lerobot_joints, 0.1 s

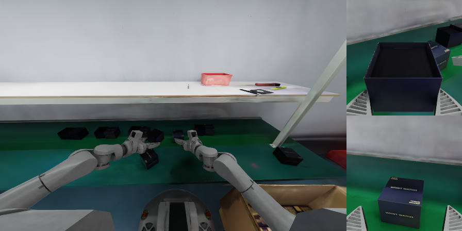R joints -74 -26 -26 -123 34 -40 -24, 455 -53 105, 86 27 -43, 29 -96 0, 119. L joints 88 61 5 -125 -55 27 2, 405 172 120, 75 -45 -49, -51 -86 0, 97. Base. Camera -117 24 636, 87 0 -50, 0 -100 0
{"right_j1.pos": -73.9, "right_j2.pos": -26.4, "right_j3.pos": -25.6, "right_j4.pos": -122.8, "right_j5.pos": 33.5, "right_j6.pos": -39.7, "right_j7.pos": -24.1, "right_grip.pos": 99, "left_j1.pos": 88.3, "left_j2.pos": 61.3, "left_j3.pos": 4.7, "left_j4.pos": -125.2, "left_j5.pos": -54.8, "left_j6.pos": 26.6, "left_j7.pos": 2.1, "left_grip.pos": 81, "forward.pos": 0.0, "left.pos": 0.0, "turn_left.pos": 0.0}

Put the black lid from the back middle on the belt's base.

{"right_j1.pos": -73.4, "right_j2.pos": -22.6, "right_j3.pos": -27.7, "right_j4.pos": -121.6, "right_j5.pos": 31.8, "right_j6.pos": -39.9, "right_j7.pos": -28.7, "right_grip.pos": 100, "left_j1.pos": 97.4, "left_j2.pos": 65.9, "left_j3.pos": -2.5, "left_j4.pos": -123.9, "left_j5.pos": -54.2, "left_j6.pos": 20.4, "left_j7.pos": -6.1, "left_grip.pos": 75, "forward.pos": 0.0, "left.pos": 0.0, "turn_left.pos": 0.0}
